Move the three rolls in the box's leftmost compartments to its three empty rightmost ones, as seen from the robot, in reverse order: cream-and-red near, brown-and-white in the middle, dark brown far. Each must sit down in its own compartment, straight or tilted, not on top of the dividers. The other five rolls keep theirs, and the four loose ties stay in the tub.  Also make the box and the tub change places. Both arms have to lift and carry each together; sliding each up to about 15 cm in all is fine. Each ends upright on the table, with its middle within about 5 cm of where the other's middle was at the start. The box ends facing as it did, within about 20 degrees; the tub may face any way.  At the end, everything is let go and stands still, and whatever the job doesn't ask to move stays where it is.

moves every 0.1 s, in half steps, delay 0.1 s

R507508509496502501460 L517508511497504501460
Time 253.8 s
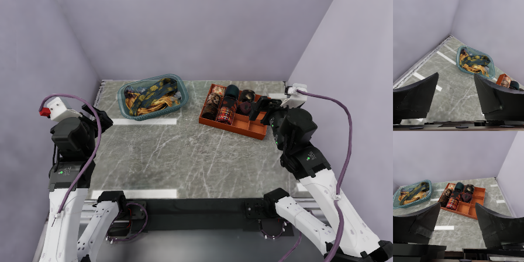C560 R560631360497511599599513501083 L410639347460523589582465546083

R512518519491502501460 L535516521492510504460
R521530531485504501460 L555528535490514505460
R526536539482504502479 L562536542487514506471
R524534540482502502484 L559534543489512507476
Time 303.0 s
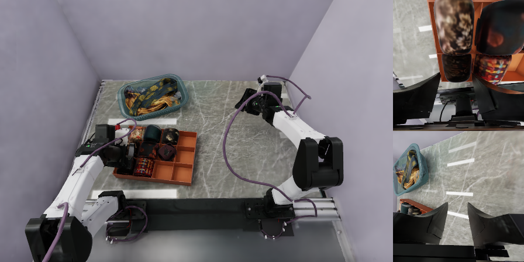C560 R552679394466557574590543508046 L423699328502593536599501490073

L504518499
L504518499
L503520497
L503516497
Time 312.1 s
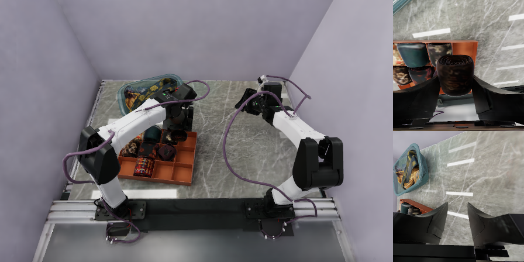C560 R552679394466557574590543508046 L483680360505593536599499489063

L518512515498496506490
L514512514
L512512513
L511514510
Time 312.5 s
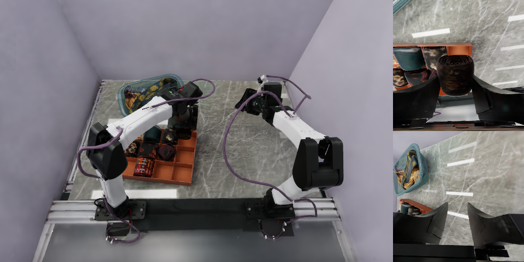C560 R552679394466557574590543508046 L488680362504593536600499490063

L511514510
L511514510
L507514509
L502514507
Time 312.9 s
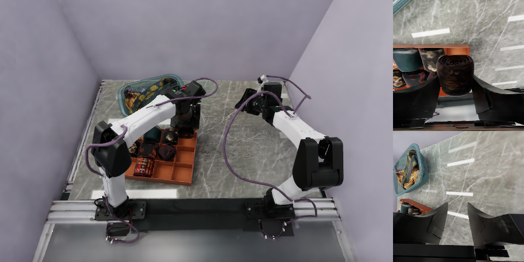C560 R552679394466557574590543508046 L490680363504593536600499490063

L499514504
L496512505
L496512505
L499510504
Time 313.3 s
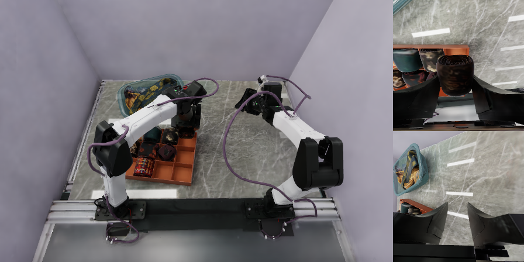C560 R552679394466557574590543508046 L490681363503593536600500491063

L499508504
hold
hold
hold
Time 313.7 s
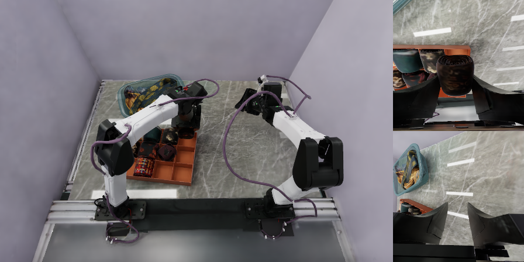C560 R552679394466557574590543508046 L490682364501593535600502491063

hold
L499518496
L498538493
L498566489
L498584487
L504576495506502494490
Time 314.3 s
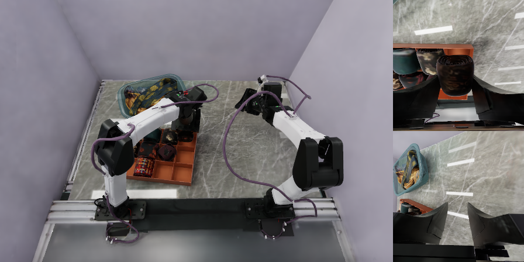C560 R552679394466557574590543508046 L489689362499594533599504491063

L509562505510502491490
L512550513510500489490
L510560512507500492490
L509572510504502495490
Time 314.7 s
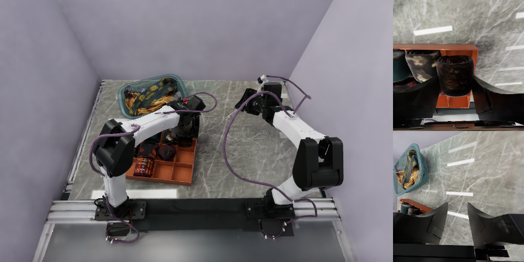C560 R552679394466557574590543508046 L489697361500594535600503491063

L505580504
L503578499
L503578497494502500490
L500568489490502503514
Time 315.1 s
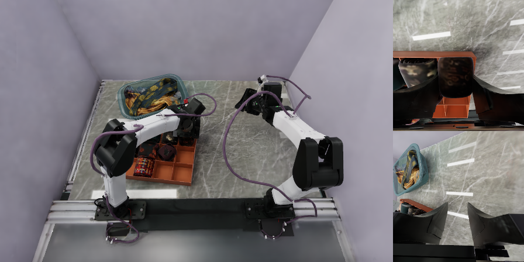C560 R552679394466557574590543508046 L490702364503592540600501491063

L497548486491502501506
L495538490493500502500
L496534488494500500500
L497528490494500498500
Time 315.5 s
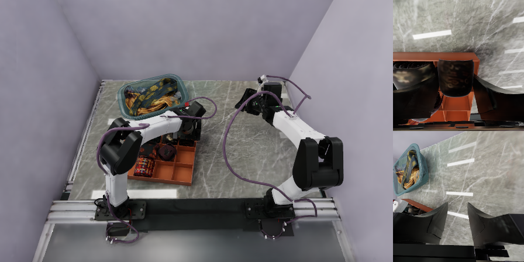C560 R552679394466557574590543508046 L490706364501592538600502491070

L497524490
L497522490
L499506491494502500505
L500492494494502500505
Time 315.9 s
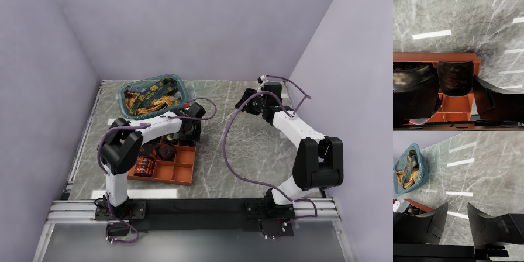C560 R552679394466557574590543508046 L490707363502592538600502491068

L502470494496502501505
L503450497496502501505
L503420497496502501506
L502396501
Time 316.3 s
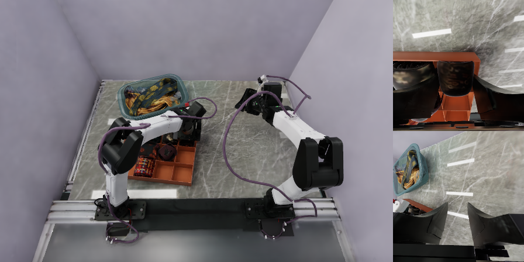C560 R552679394466557574590543508046 L490705363501593537600503491071

L476386491
L446386478
L413414464
L397430467
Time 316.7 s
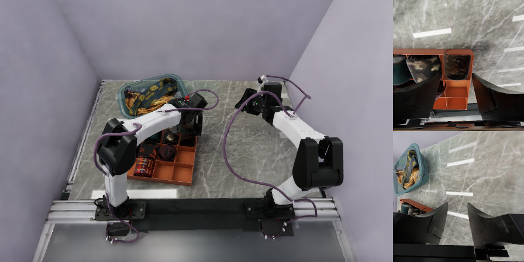C560 R552679394466557574590543508046 L489694363501593536600502491073

L389456466
L415474471
L422482474498506499500
L425482477501508498500
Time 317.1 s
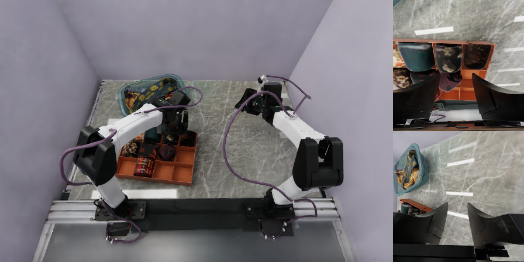C560 R552679394466557574590543508046 L475689360500594535600502493073

L411482474501508496500
L431474484506506496500
L434472489508508495500
L433478486508508495500
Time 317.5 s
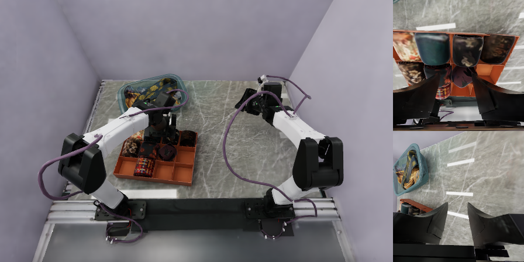C560 R552679394466557574590543508046 L462689356499594533600503494073

L416486480506508496500
L431482485506506496500
L436478489508508496500
L436482488506510496500
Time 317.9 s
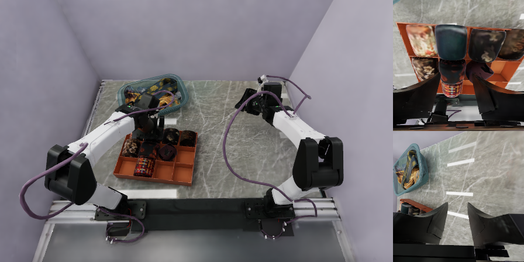C560 R552679394466557574590543508046 L450688353499594534600503495073

L420488480504510495500
L431486484505508498500
L440486483508510496500
L452488485505514498500
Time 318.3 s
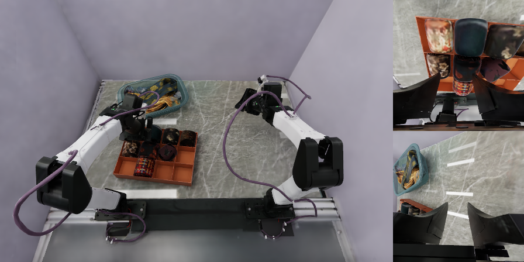C560 R552679394466557574590543508046 L439688351499594534600502496073

L451494482503512497500
L451492489505510498500
L462492486505510498500
L474490489505510498500
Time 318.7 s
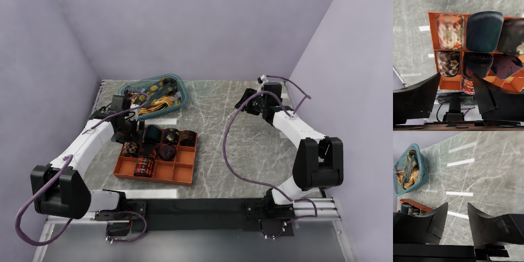C560 R552679394466557574590543508046 L431689349500594534600502494073

L482492491506510496500
L488498493505508498500
L488502493505508498500
L489502496506506496500
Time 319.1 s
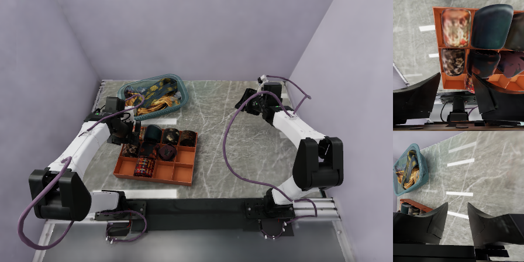C560 R552679394466557574590543508046 L427689348501594533600502493073

L487500500508506496500
L489498500508506496500
L495494502510506497500
L499490504510506497500
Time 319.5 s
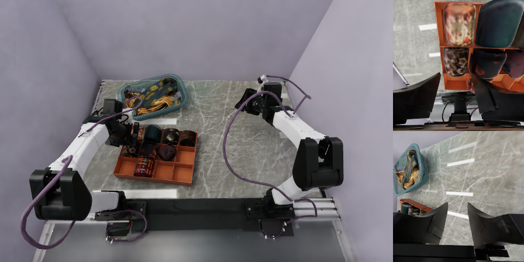C560 R552679394466557574590543508046 L425692347501595532600502493073

L501488503510506497500
L501486503508504496500
L501486503508504496500
L501488503508504496500
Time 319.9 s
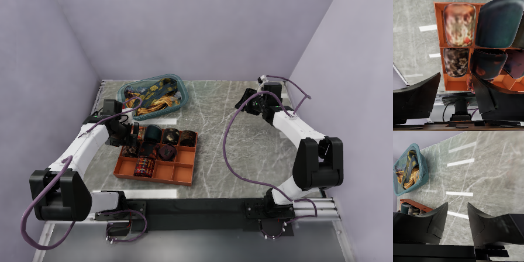C560 R552679394466557574590543508046 L425692347501594533600501492073

L500488500507504498500
L500492500
hold
hold
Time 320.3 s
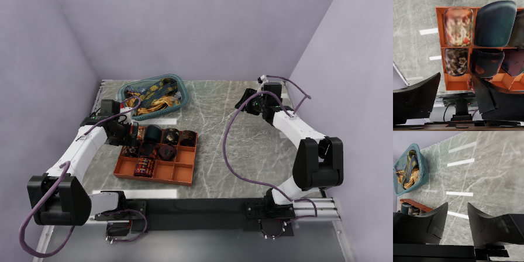C560 R552679394466557574590543508046 L425690347503593537600501490073

hold
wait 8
L501520503
L501534504
L501538504
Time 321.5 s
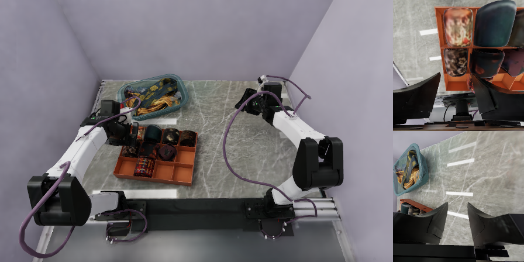C560 R552679394466557574590543508046 L425691347503593536599501490073

L502534507
L502524511
L502520513
L500518511
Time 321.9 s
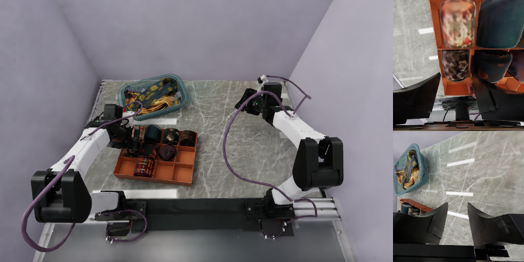C560 R552679394466557574590543508046 L425696347503594535599501490073

L500516511
L501516509
L500518511
L501514509
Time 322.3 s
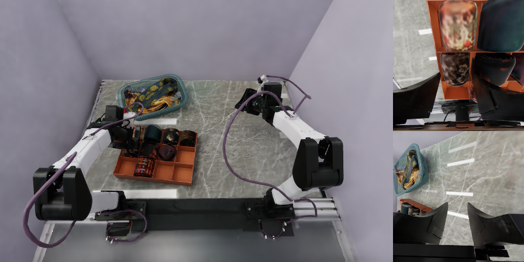C560 R552679394466557574590543508046 L425699348503593536599501490073

L502508507
L501502504
hold
hold
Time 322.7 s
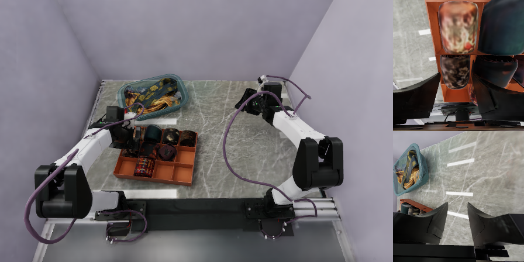C560 R552679394466557574590543508046 L426700349503593536599501490073

hold
hold
L502502501500500500483
L500502500498500499483
L500502500498500499488
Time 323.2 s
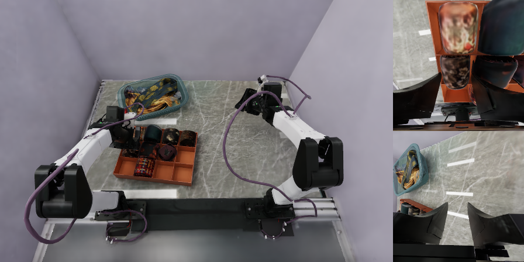C560 R552679394466557574590543508046 L426700349503593536599501490064

hold
hold
hold
L501508498500498500507
L499518497500498500507
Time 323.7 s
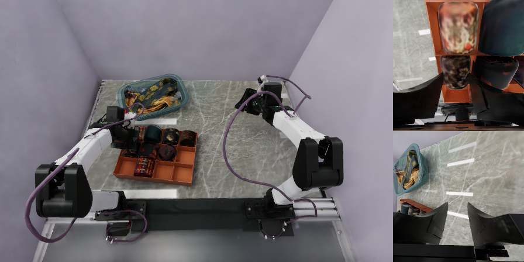C560 R552679394466557574590543508046 L426701349503593536599501490058

L499526497500498500506
L499530497
L499526497
L499526497
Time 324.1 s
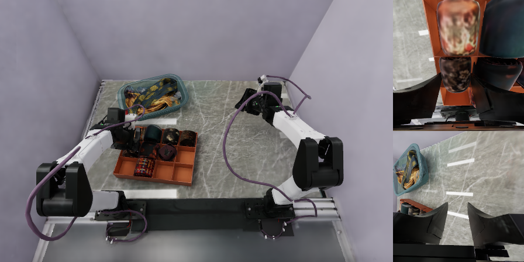C560 R552679394466557574590543508046 L426703349503593537599501490065

L499526496
L499528496
L499528496
L499524496
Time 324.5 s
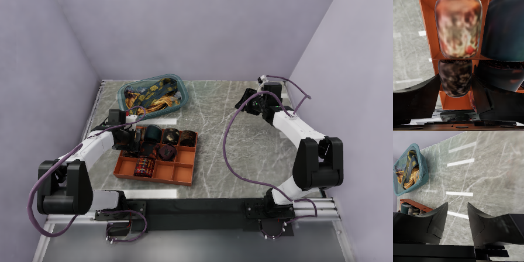C560 R552679394466557574590543508046 L426706349503593537599501490066

L499520496
L500516494
L498514493
L499510491498498499475
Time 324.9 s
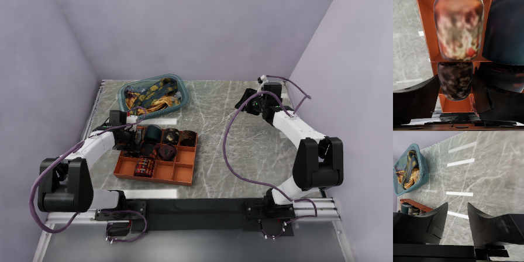C560 R552679394466557574590543508046 L426707350503593537599501490066

L499506491498498499475
L499506491497498501480
L499504491496498501481
L499504491496498501481
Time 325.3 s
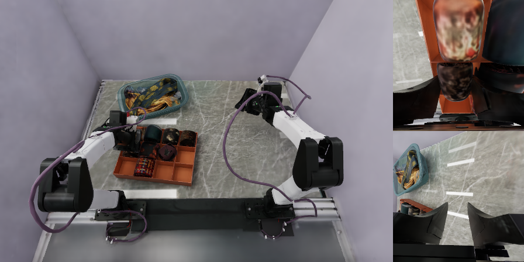C560 R552679394466557574590543508046 L426708350503593537599501490060

L499504491496498501481
L499504491
L499504491
L499504491
L499504491
L499504491
L500484494
L499466496
L501438498
L501412503
L500380500
L501358498
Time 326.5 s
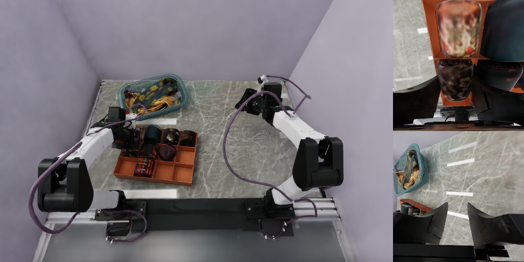C560 R552679394466557574590543508046 L426702350503594534600500491060

L521352490
L542354485506502500490
L568398478
L584440469
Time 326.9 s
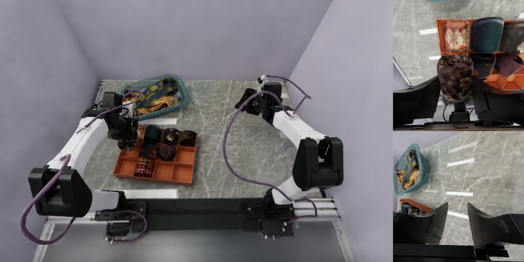C560 R552679394466557574590543508046 L429683351503593536599500490060

L587470470
L556476482502492501490
L556476493506490500490
L562476499506490500490
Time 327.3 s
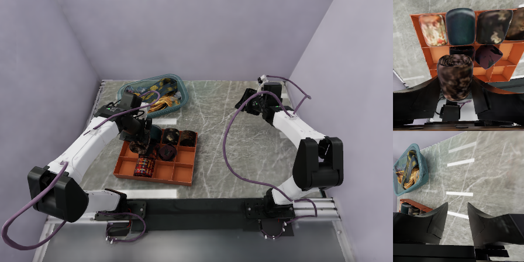C560 R552679394466557574590543508046 L442681346505594533599500486060

L578478501508492501490
L565478502509494499490
L562478505509492499490
L566476507509490499490
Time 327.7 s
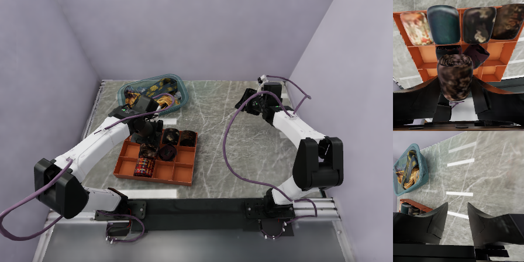C560 R552679394466557574590543508046 L453682344504595532599501486060

L583476507509492499490
L566478505510494497490
L563478504510492497490
L566476505510492497490
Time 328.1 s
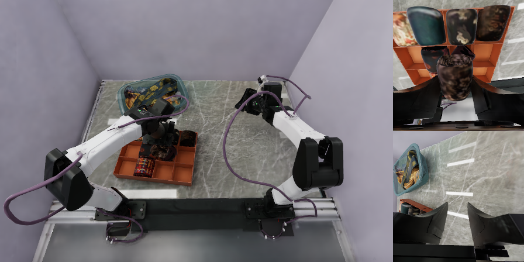C560 R552679394466557574590543508046 L464683343503595532599501487060

L583476507511492500490
L569478504509496499490
L556480503507494498490
L545476506507492498490
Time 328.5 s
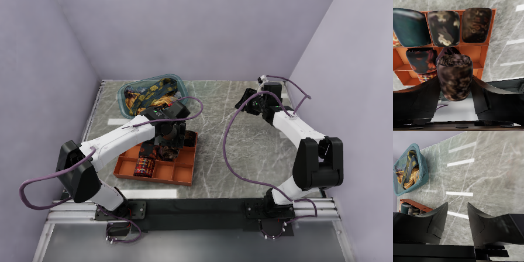C560 R552679394466557574590543508046 L476684342503595532599502487060

L546472508510494497490
L547476504509496499490
L538476501507498498490
L528474506509496499490
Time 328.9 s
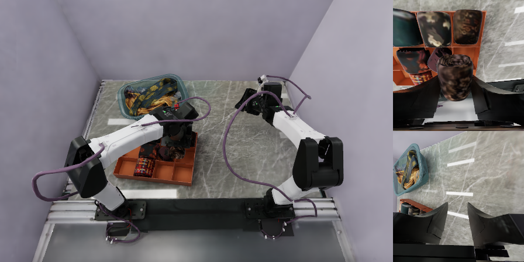C560 R552679394466557574590543508046 L482684342502594533599502489060

L523474506509496499490
L519474505509498499490
L521474506507498498490
L521476506507500498490
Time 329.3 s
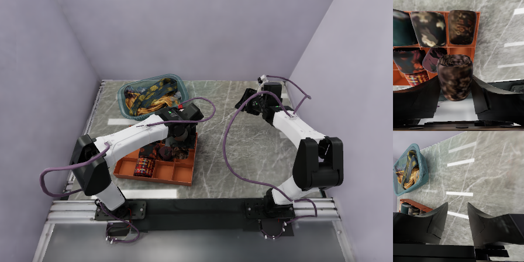C560 R552679394466557574590543508046 L485684342502594533600502490060

L521476506507500498490
L515476505506500500490
L511474506506500500490
L506472506507498498490
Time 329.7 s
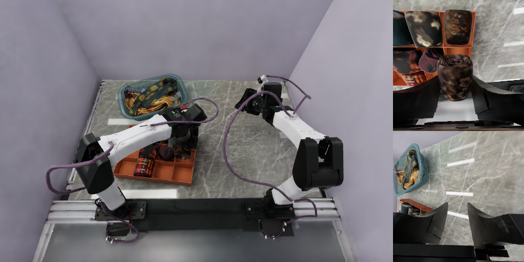C560 R552679394466557574590543508046 L488684342502594533600502490060

L504474506509500499490
L502474505509500499490
L502474505509500499490
L502474505507500498490
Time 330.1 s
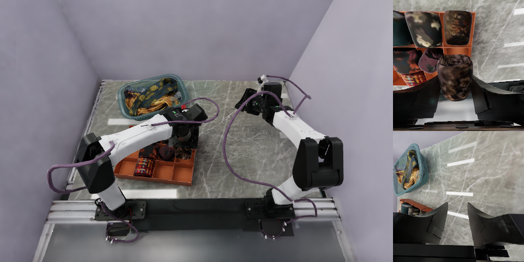C560 R552679394466557574590543508046 L488684342501594534600502491060

L502478505
L499484504
L498492499
L498494499
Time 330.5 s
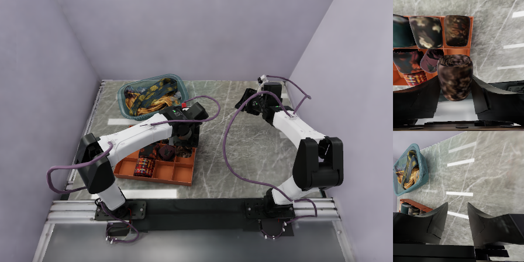C560 R552679394466557574590543508046 L489682343501593536600502491060

L500494500
L500494500
L500494500
L500494500
hold
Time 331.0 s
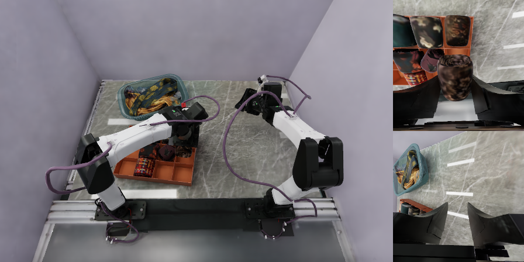C560 R552679394466557575590543508046 L488681343501593536600502491060

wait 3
L499522496
L498540493
L498570489
L498590487
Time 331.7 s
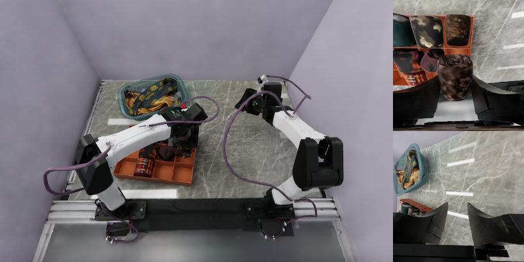C560 R552679394466557575590543508046 L488683342501593536600502491060

L505570493
L511560504504500495490
L517552511505500491490
L514566509505500493490
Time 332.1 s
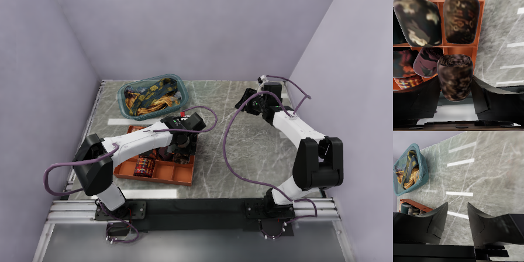C560 R552679394466557575590543508046 L486693340500594535599503490060

L509578505
L507578505
L505586504
L502586501496500505490
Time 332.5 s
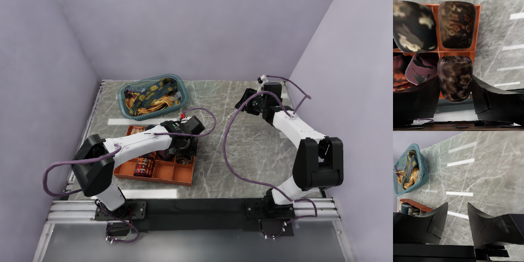C560 R552679394466557575590543508046 L488697342505592539600499490060

L499588496491500507490
L495582492488502510514
L490578486487502512509
L484572479487502512507
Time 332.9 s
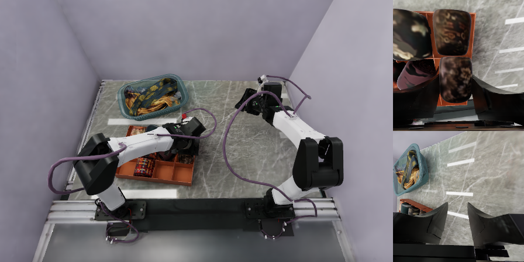C560 R552679394466557575590543508046 L490700344507591542600497490066

L486556480488502510500
L485550482488502509500
L485550484488502509500
L485550482488502510500
L486538484490502511504
L489526483490502511500
